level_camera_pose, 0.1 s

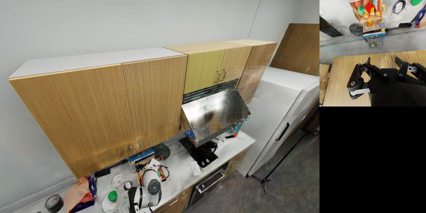R -114 896 576, -26 58 77, -95 -1 -32, 88. Camera 1455, 0 56 83, 100 0 0
R471724394474558577405499468088

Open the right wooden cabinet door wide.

R470722399470553579406500465088
